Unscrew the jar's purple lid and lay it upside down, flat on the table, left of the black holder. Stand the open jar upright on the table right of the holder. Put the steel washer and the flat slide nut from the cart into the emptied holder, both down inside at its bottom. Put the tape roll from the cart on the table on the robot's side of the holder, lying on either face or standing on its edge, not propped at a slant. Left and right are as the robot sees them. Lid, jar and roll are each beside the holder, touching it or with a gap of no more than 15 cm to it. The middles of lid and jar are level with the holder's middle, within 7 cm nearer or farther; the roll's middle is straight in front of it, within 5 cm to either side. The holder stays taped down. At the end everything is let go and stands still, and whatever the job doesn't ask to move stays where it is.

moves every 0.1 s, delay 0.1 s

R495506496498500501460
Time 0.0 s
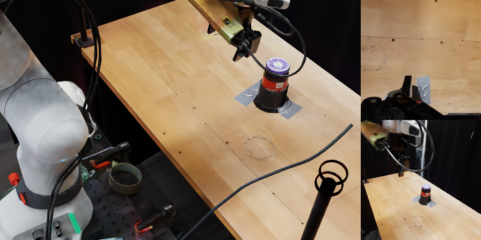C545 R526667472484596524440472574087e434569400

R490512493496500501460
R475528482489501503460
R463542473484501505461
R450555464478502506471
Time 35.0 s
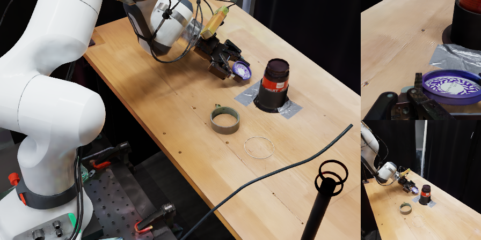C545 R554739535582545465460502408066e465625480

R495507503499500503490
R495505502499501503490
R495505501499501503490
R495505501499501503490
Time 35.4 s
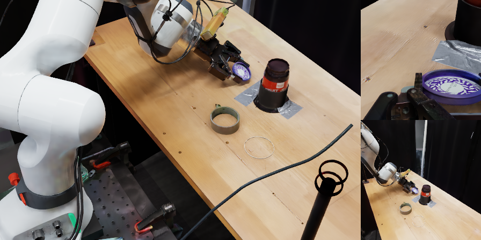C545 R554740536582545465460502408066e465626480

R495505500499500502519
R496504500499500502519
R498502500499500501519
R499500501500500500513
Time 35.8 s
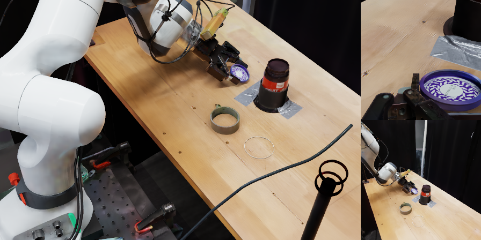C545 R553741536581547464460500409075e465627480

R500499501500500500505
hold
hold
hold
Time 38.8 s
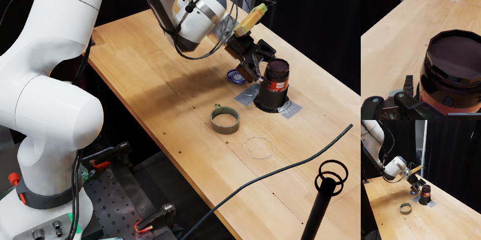C545 R573724512576547455449499414085e471611470

R500497497
R499497496
R499497497502500500460
R499497498502501500460
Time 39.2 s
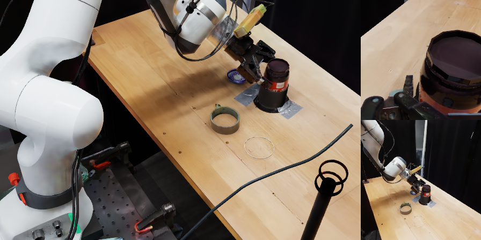C545 R573724511577546456451498413085e471611470

R499498499502501500460
R499500500501501500460
R499500501501501500460
R499500501500501500460
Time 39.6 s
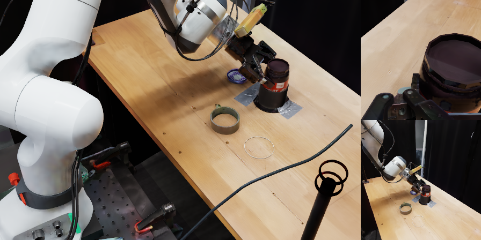C545 R573723511577547456451499413071e471609469

R499500501500501500460
hold
hold
hold
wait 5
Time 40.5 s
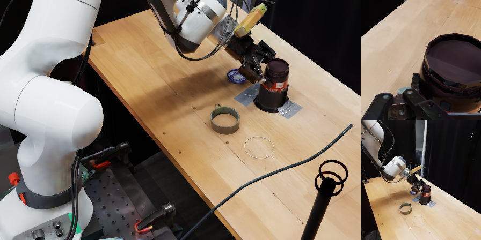C545 R573723511576547456451499413071e472609469

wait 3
R501492500
R501483500
R501464500
R501444501
R501428501
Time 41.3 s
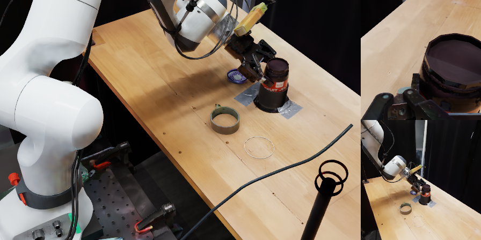C545 R573722511576548456450500414071e471609469

R500419501
R503426492
R505437484
R512459465499497500490
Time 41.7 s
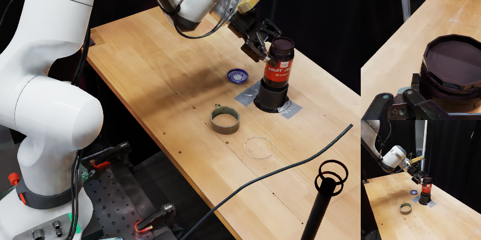C545 R574703512576548455449501414072e469600463

R519478446497498500490
R526492433497497500490
R531499428498496501490
R529511435499496501490
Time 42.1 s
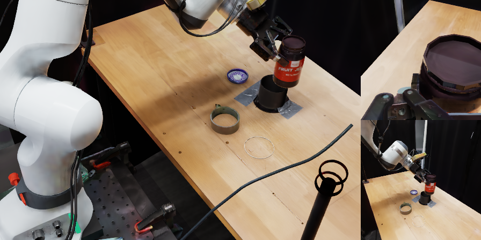C545 R579698499575547453447500415071e469594456

R524520442500496500490
R514533463500495500490
R507544480500495499490
R503547494500495499490
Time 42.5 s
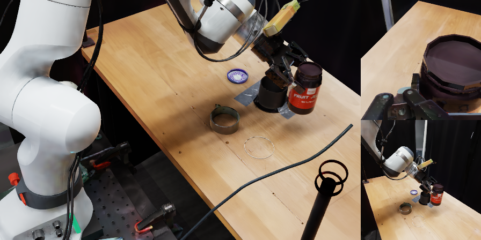C545 R586704483574547453447499415071e473592452

R504548502500495499490
R507538504500496499490
R510527505500496498490
R513516507500496498490
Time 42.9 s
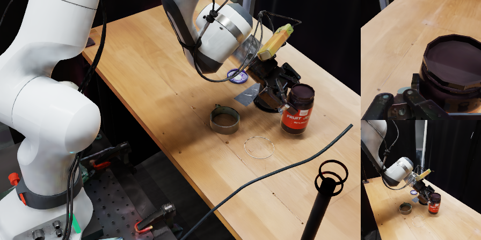C545 R583719480574549453447499415071e476598457

R513510507500495498490
R512504506500495498490
R511502504500496498490
R510502503499496499490
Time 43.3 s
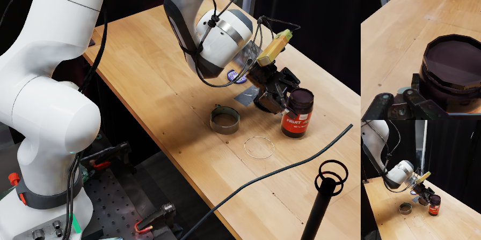C545 R584724481575548454447500415071e477602459

R509502503499496499490
R509502502499496499490
R509502502499496499490
R508502501499497500516
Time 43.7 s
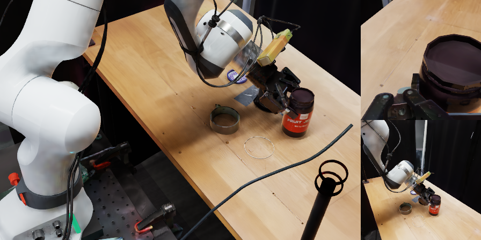C545 R584724481575548454448500415071e478602460

R506502501500498500516
R503502501500499500516
R500502501500499500511
R497502501
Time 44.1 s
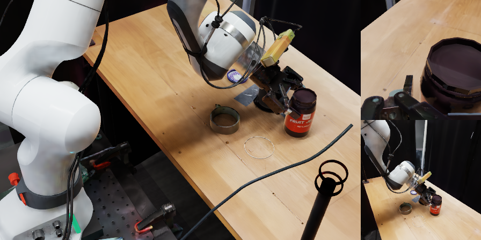C545 R587724481577547456450500413086e478603460

R496502501
R497502500
R498501498
R498500497
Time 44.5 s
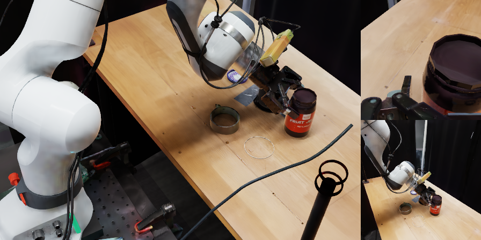C545 R587724482577546456451500413087e478603460

R499500497
R498500498
R498500498
R498500499
R498500499
R498500499
R498500499
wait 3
